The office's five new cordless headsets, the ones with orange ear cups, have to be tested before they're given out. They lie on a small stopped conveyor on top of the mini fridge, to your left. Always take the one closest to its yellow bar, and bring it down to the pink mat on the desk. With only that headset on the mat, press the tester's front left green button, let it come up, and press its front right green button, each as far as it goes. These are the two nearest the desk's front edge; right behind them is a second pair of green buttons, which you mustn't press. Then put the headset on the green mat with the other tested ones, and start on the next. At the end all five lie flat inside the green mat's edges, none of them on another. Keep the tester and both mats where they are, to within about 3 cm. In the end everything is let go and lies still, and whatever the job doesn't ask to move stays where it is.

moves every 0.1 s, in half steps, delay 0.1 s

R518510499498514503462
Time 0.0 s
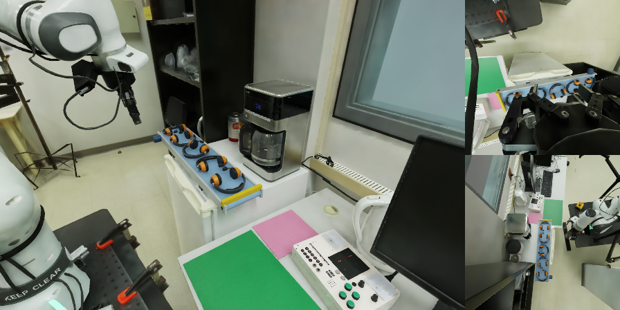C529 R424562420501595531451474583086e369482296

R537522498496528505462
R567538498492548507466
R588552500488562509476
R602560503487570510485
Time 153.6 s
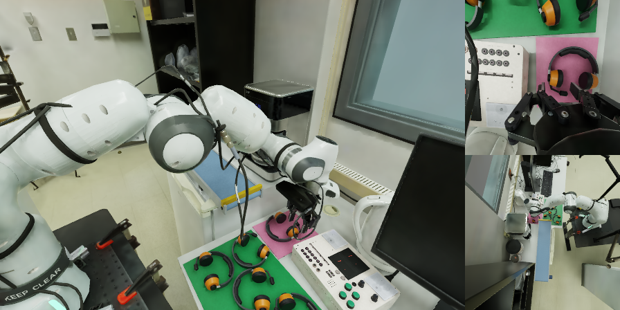C529 R560658401489599494452499587059e470540356

R458402384500504497500
R446444340502504497500
R440474315505506494500
R434490310508506493460
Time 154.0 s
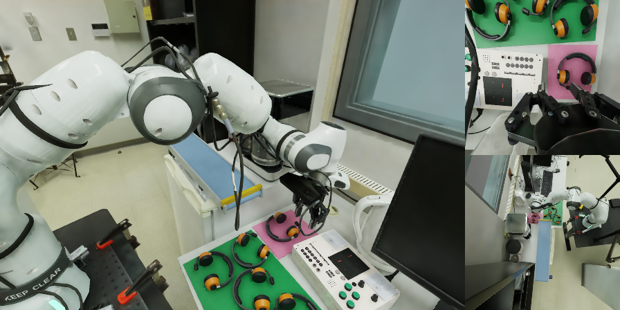C529 R561647381494600495453502588058e467523349

R430494315509506492460
R439492327509506492460
R450488338510508490460
R479488363509508495463
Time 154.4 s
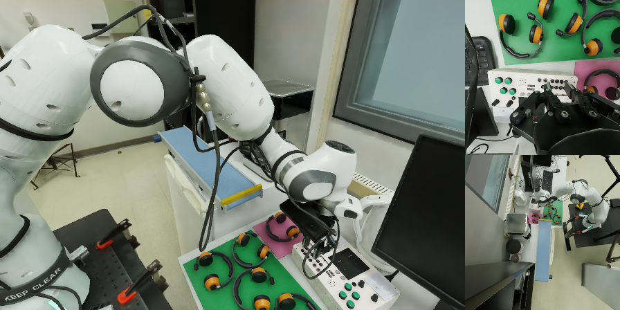C529 R558648355499600497455502589022e466514339

R504488384507510498473
R532492409506510499483
R553498427506510499492
R559510450506508502500
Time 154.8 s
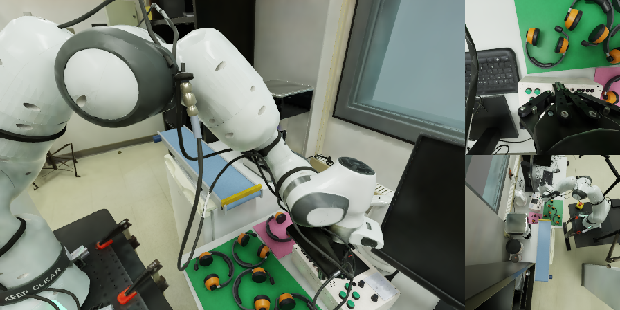C529 R563646341502600498457503590000e467513332

R557524466505506504500
R547534478505504504500
R540540488505504504500
R523532493505502506500
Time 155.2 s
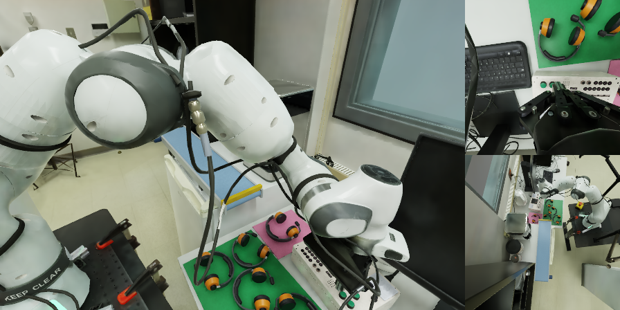C529 R571648336502600498459503591000e470519330

R511522496505502506500
R502512497506502505500
R497504498505504504500
R493502500505504504500
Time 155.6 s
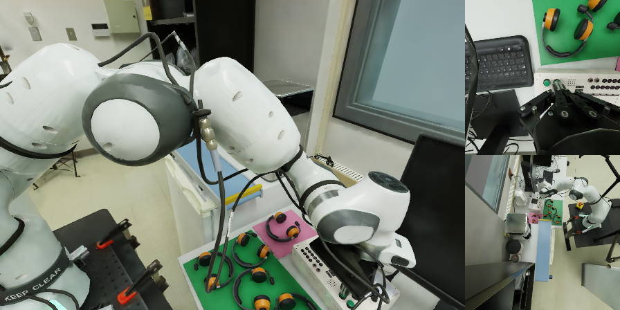C529 R574650336502600498458503591000e472523330

R490502500505504504500
R491504498504502505500
R492502497
R497502498
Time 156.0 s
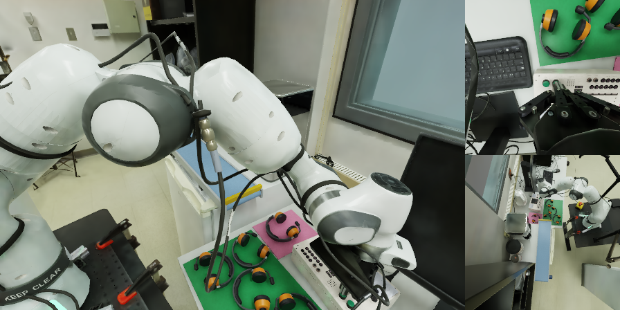C529 R573651336500600500459500591000e472523330

hold
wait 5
R502508501
R502518501
R502522501
